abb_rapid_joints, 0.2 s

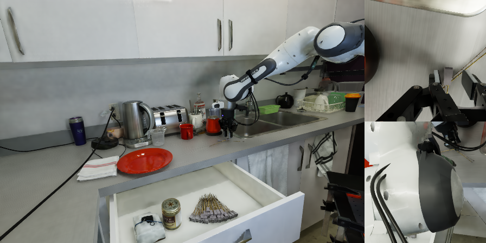R joints -35 39 16 -87 -12 125 -78, 657 -264 32, 0 0 -100, -89 46 0, 35. Camera 368 707 383, 51 -83 -24, -86 -51 -7
MoveAbsJ [-35.1,39.0,16.3,-87.1,-12.5,125.1,-77.5], vmax, fine, tool0;
g_MoveTo 35.5;

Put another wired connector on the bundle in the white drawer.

MoveAbsJ [-34.8,40.1,16.1,-86.9,-12.6,126.0,-77.3], vmax, fine, tool0;
g_MoveTo 35.9;
